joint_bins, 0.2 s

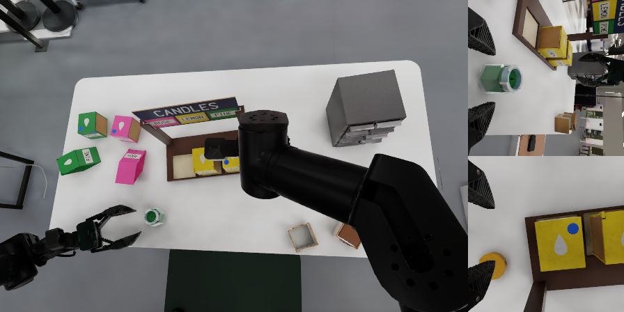R joints -107 -32 127 -99 -53 47 28, 488 -161 87, 12 5 -99, 99 1 12, 68. L joints 115 120 31 -72 61 -71 -15, 302 214 45, 34 -90 -28, -94 -35 1, 63. Camera 305 -201 861, 24 16 -96, 4 -99 -15

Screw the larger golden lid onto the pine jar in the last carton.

129 136 151 163 180 55 170 181 129 127 130 128 128 129 128 171
